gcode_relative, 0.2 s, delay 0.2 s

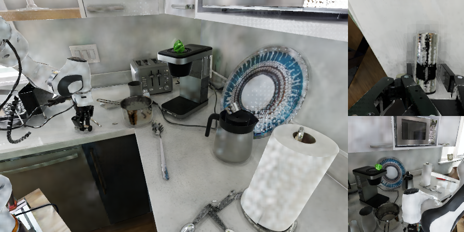R 416 303 27, -10 18 -98, 88 47 0, 43. Camera 127 -544 548, 64 56 -52, 64 -77 -3

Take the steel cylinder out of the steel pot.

G91 G1 X0.9 Y-2.2 Z-0.1 A6.6 B3.8 C0.3 S43.0
